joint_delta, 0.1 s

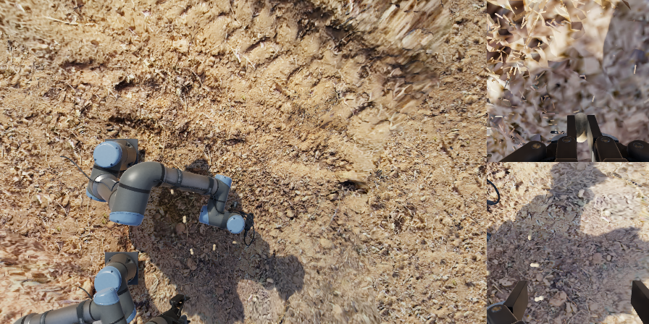R joints -72 -55 -112 -76 83 16, 379 -329 456, 47 3 -88, 1 -100 -2, 87. L joints -106 -122 -99 -54 93 1, 540 2 37, -8 6 -99, -30 -95 -4, 12. Camera 562 250 1991, 2 0 -100, 100 0 2

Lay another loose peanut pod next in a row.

L500499499501501499501
